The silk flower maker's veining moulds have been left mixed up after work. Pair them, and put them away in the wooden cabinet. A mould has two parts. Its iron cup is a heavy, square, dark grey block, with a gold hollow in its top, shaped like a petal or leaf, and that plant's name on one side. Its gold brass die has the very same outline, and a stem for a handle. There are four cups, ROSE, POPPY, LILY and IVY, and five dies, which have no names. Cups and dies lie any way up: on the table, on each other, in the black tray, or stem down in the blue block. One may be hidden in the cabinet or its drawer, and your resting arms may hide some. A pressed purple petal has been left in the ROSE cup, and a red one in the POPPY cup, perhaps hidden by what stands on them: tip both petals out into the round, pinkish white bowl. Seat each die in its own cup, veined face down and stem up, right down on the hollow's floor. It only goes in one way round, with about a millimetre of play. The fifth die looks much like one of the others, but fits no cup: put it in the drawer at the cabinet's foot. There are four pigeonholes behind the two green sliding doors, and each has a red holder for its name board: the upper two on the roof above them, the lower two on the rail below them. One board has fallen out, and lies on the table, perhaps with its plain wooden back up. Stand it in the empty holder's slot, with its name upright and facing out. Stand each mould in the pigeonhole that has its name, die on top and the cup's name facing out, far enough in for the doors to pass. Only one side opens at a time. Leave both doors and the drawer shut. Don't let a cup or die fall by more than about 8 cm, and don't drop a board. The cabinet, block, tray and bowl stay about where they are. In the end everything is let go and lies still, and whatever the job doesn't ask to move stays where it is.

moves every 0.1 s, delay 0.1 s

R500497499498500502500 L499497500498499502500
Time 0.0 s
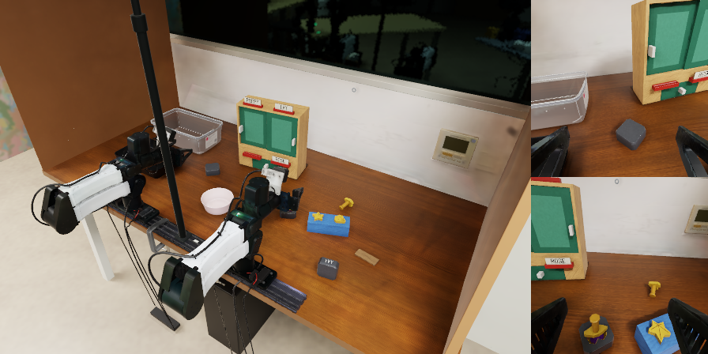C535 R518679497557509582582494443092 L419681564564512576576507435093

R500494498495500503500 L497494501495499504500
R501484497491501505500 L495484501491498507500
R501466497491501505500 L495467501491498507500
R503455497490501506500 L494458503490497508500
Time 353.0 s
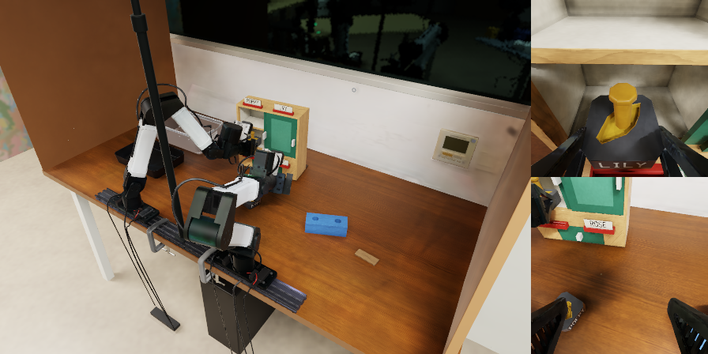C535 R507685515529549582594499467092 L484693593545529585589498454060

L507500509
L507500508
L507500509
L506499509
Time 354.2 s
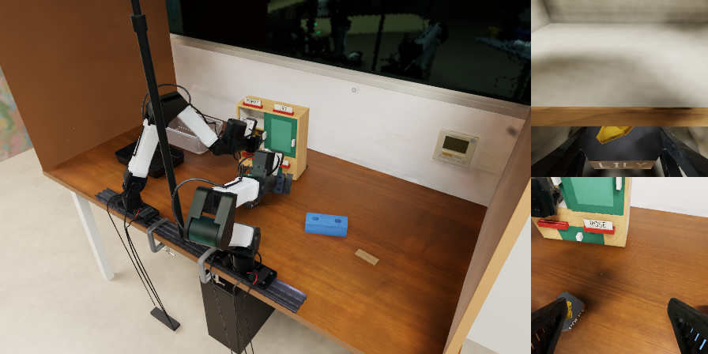C535 R507685515529549582594499467092 L487693600545530584588498453060

L502499501
L502499501
L502499501
hold
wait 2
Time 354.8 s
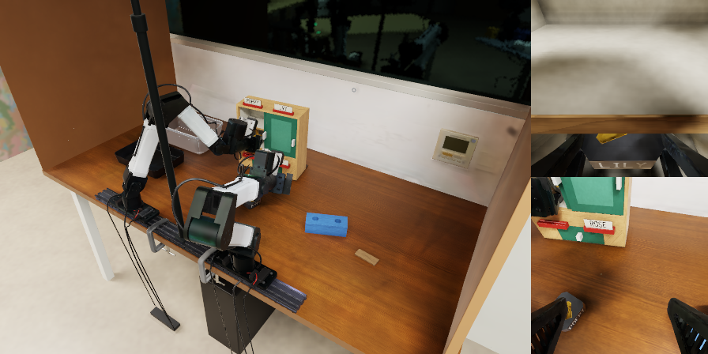C535 R507685515529549582594499467092 L488693600545530584588499453060

hold
L500500500501500500514
L500500500501500500510
L497500493501500500508
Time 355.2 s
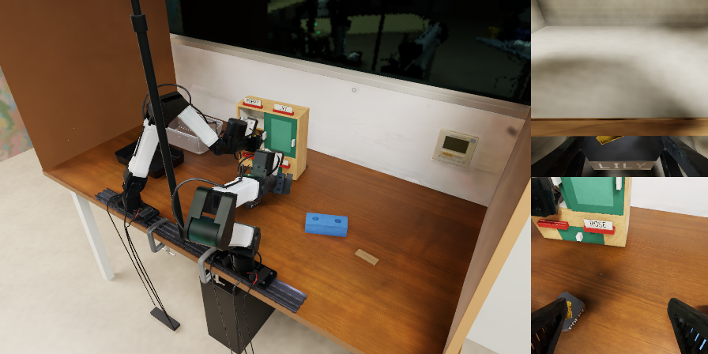C535 R507685515529549582594499467092 L490688601546524585588496453070

L488519481497501506500
L484522473496501506500
L481521468496501506500
L478521460496501506500
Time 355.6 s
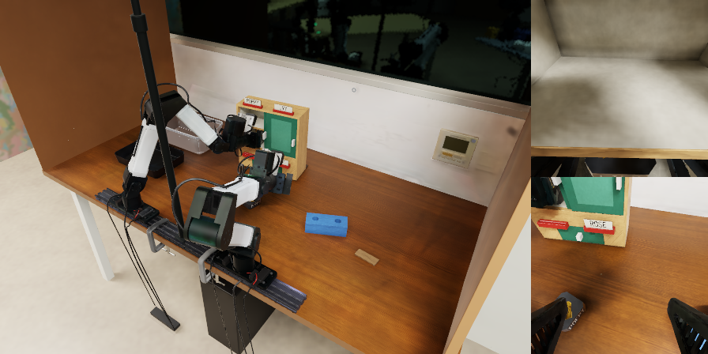C535 R507685515529549582594499467092 L488687599546524586589496454070

L475521455496501506500
L472521462496500505500
L469521472495499505500
L469523483492498506500
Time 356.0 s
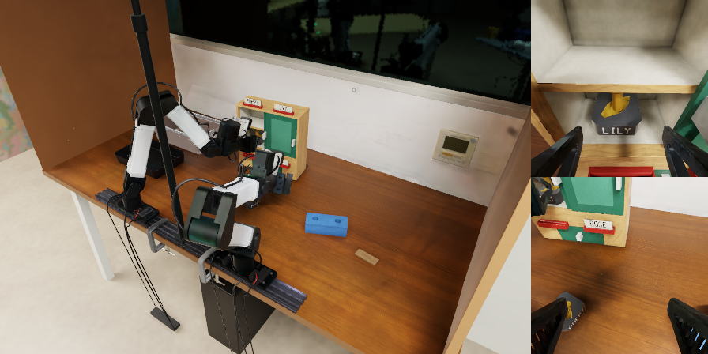C535 R507685515529549582594499467092 L483685589547524585588497453070

L472525487490498507500
L472525488488498507500
L471527488486498507500
L464527488484497507500
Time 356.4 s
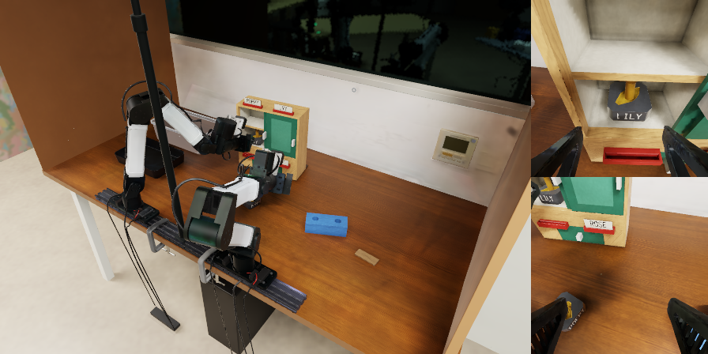C535 R507685515529549582594499467092 L477685587544531585589497455070

L459526488482496506500
L453526486480496506500
L451526484479496505500
L461527485483497504500
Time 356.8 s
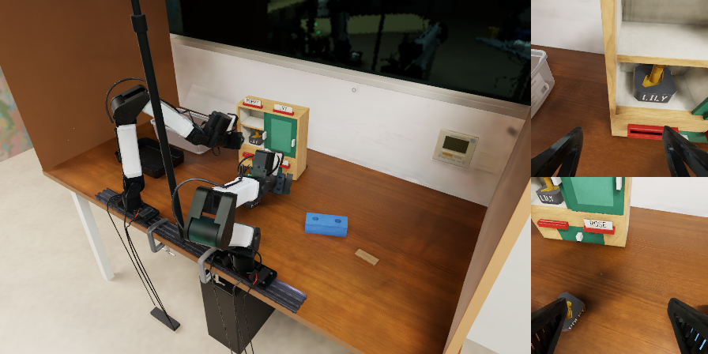C535 R507685515529549582594499467092 L466685586537545581592496461070

L461529484483498504500
L456534481481498506500
L453534481481498507500
L454530481481498505500
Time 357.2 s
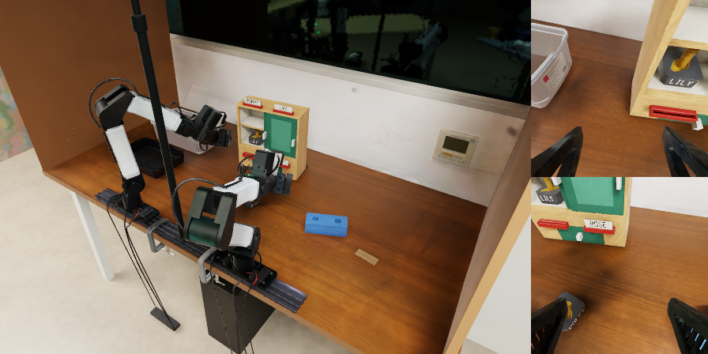C535 R507685515529549582594499467092 L454684584532556576594493466070

L453532480481498506500
L450534479480498507500
L464533481483499506500
L465532480483499505500
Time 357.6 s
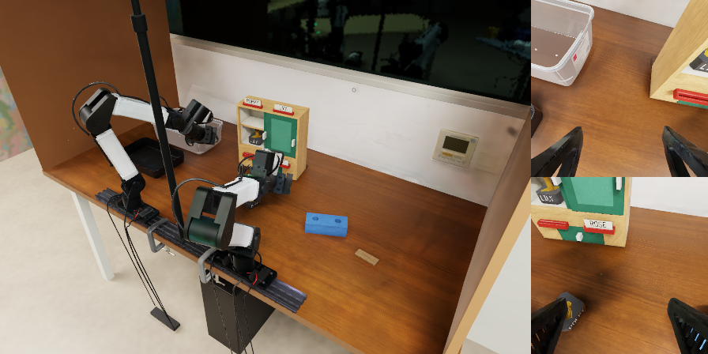C535 R507685515529549582594499467092 L439684583527567569595491471070

L459535477481499507500
L452533477480498507500
L466531479484500505500
L467533478484501506500
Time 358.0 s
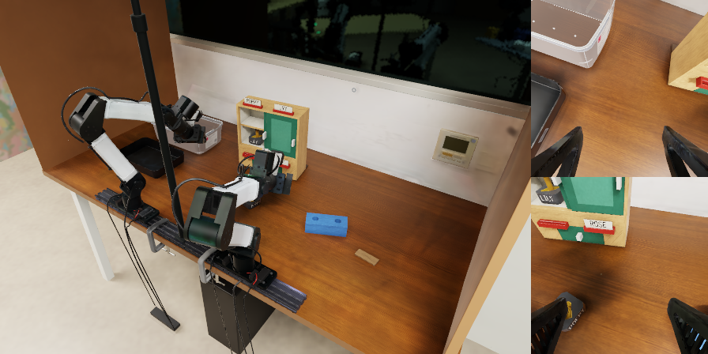C535 R507685515529549582594499467092 L427684581523574563597489478070

L460536475481501508500
L452536474479500508500
L467532477483502506500
L470531476482503505500
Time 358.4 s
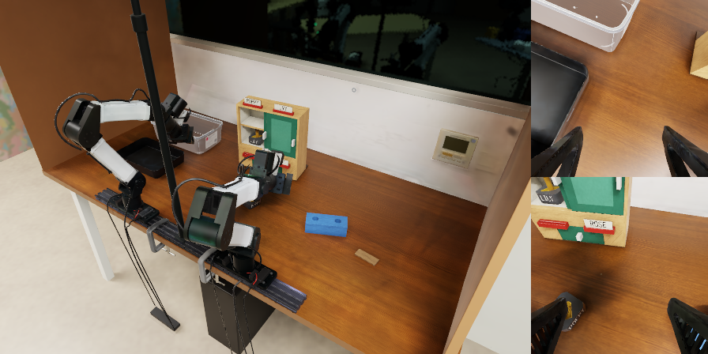C535 R507685515529549582594499467092 L416686579518581556598491482070

L465533473480502506500
L458531473479501506500
L473526477484503504500
L475524477483503503500
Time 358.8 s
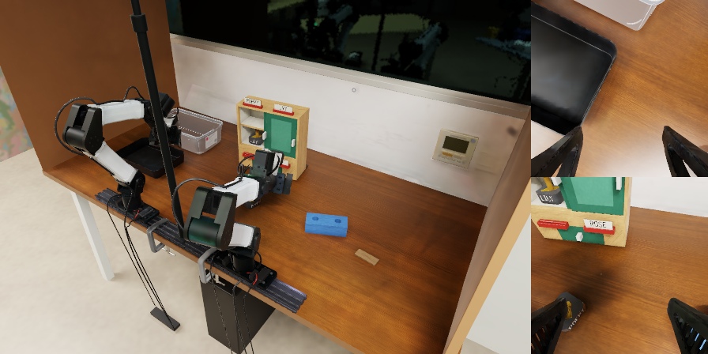C535 R507685515529549582594499467092 L404689576512588546599493487070

L470524475481502503500
L466522476481501503500
L467519478481502502500
L467521476479502502500
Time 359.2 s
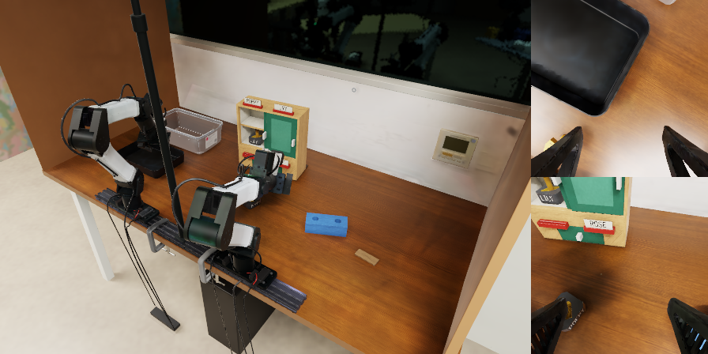C535 R507685515529549582594499467092 L391691572507593535600496492070

L468523476478502502500
L469523475477502502500
L470523474477501502500
L474522475479501501500
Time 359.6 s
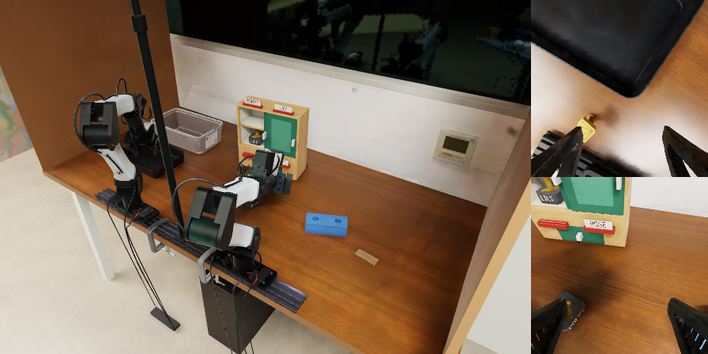C535 R507685515529549582594499467092 L378694569501598520600500498070

L479522474482502500500
L483520475486502500500
L487519475487503499500
L491520474487503499500
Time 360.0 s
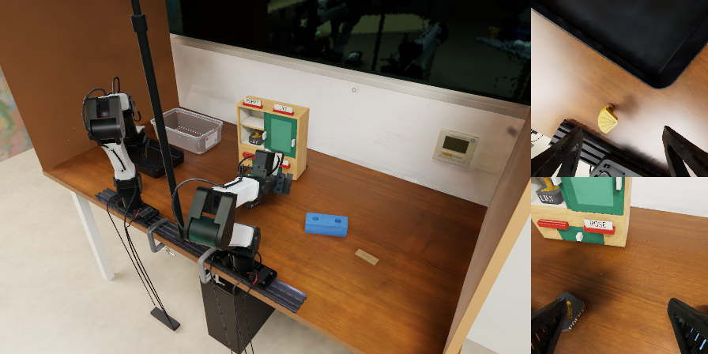C535 R507685515529549582594499467092 L370696567499599511600501499070

L495521475487502498500
L498522474488502497500
L500523473488502497500
L502524471488502496500
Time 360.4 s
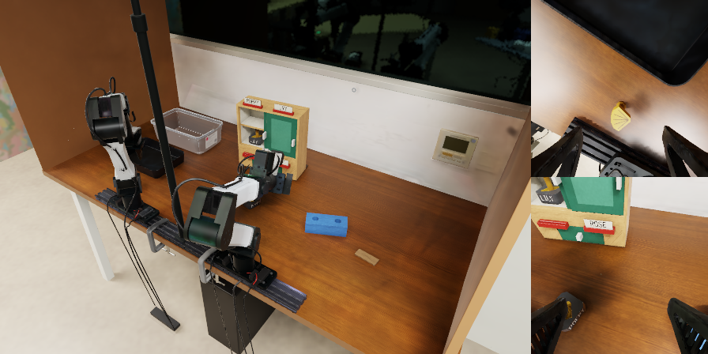C535 R507685515529549582594499467092 L365696565497599510600503499070

L503524470488501496500
L503523471489501496500
L505521474490501496500
L506519477491501496500
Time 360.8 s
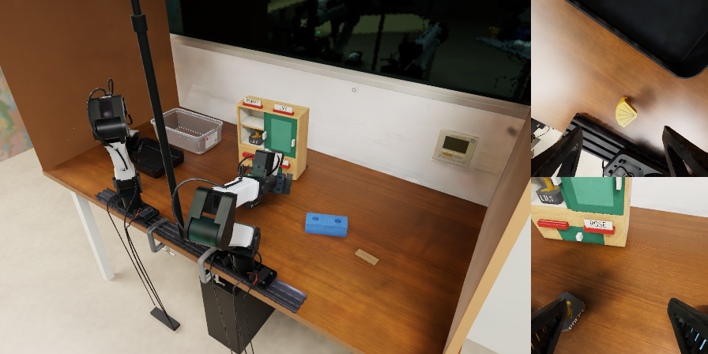C535 R507685515529549582594499467092 L363698563497600508600503498070

L508518478491501496500
L508518479491501496500
L508519479490500496500
L509519479490500496500
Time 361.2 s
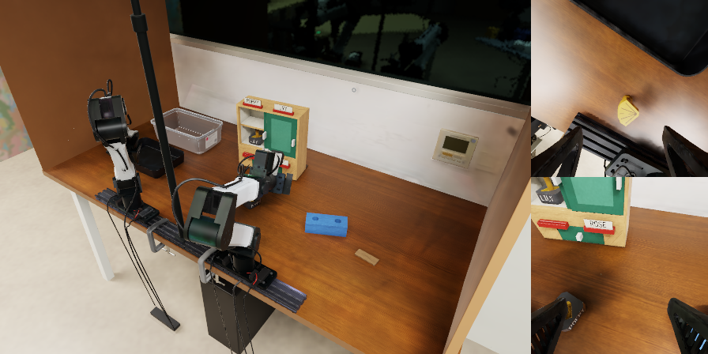C535 R507685515529549582594499467092 L363698562497600507600503497070

L507515483492500497500
L505510488494500498500
L503506493496500498500
L502504496
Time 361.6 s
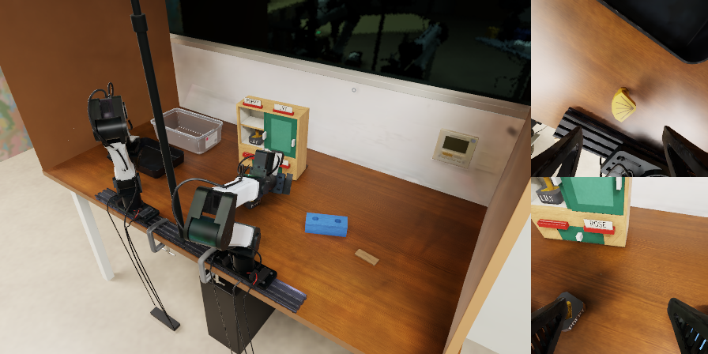C535 R507685515529549582594499467092 L364702558499600502600501497070

L501502497
L501501498
hold
hold
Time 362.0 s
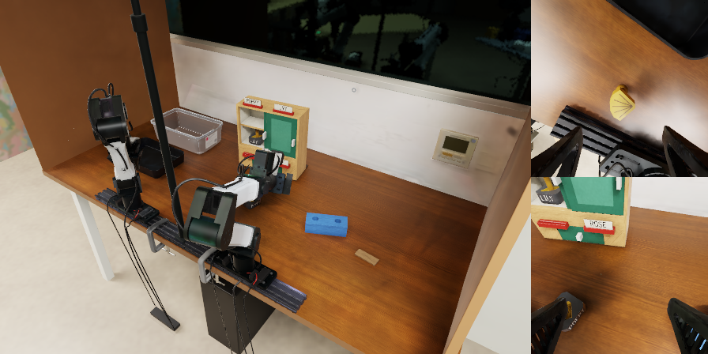C535 R507685515529549582594499467092 L365702558500600500600500497070

hold
L501509500
L502517499500502500500
L502515500
L501513502
L500512504
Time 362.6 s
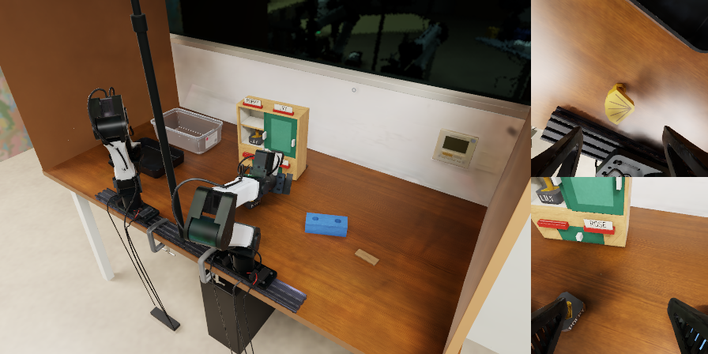C535 R507685515529549582594499467092 L365707556500600498600500497070

L501513503
L501509503
L500507503
L500507504
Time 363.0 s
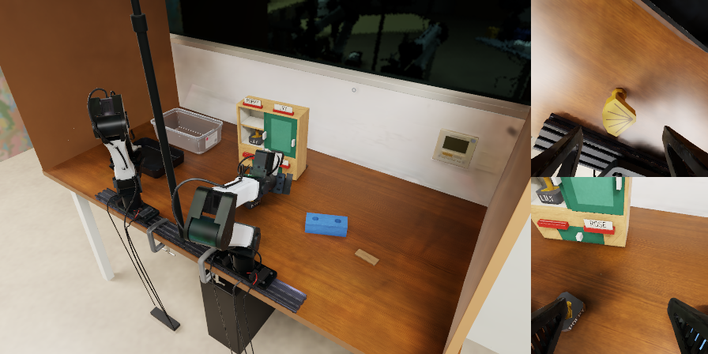C535 R507685515529549582594499467092 L365711555501600498600499497070

L500508504
L500509504
L500507504
L500504503
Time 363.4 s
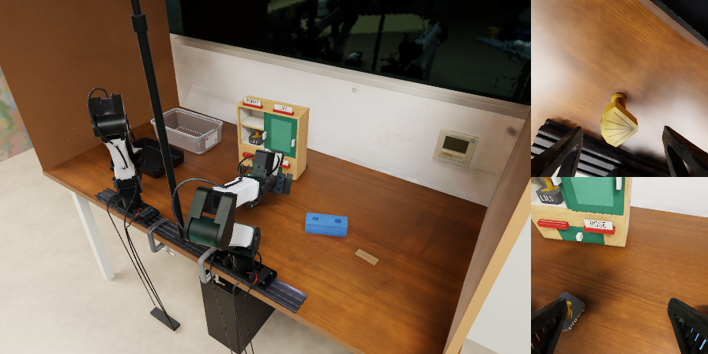C535 R507685515529549582594499467092 L365714556501600498600499497070

L499501504
L499500505
L499500505
L499500505
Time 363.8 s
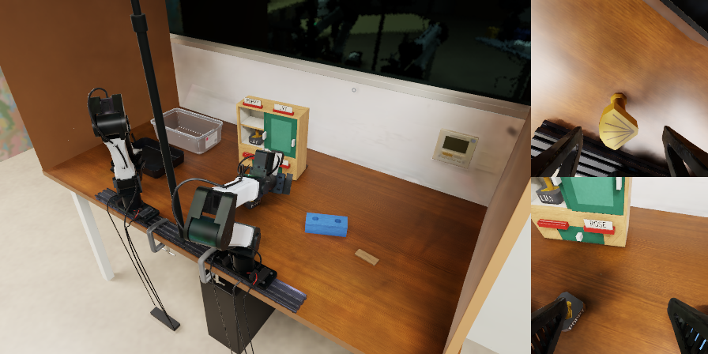C535 R507685515529549582594499467092 L365714556501600498600499497070

L500500503
L500500502
hold
hold
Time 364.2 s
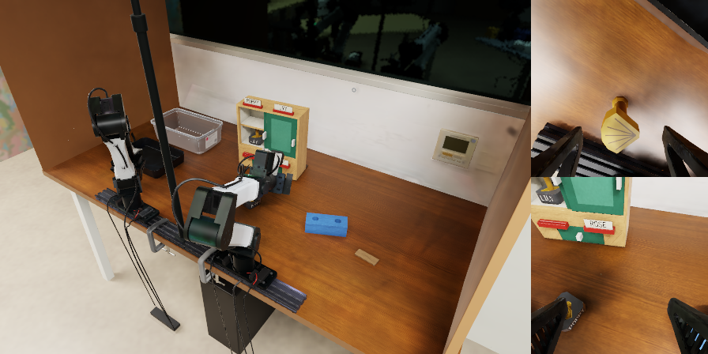C535 R507685515529549582594499467092 L365714556500600499600500496070

hold
hold
L499500502
L498500503
L498499503
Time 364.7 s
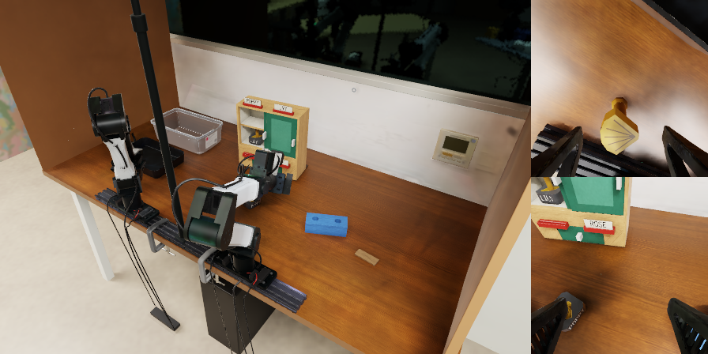C535 R507685515529549582594499467092 L365715556500600499600500496070

L498498503
L498497504
L498497504
L498497504
L498497504
L498497504
L498497504
L499498503
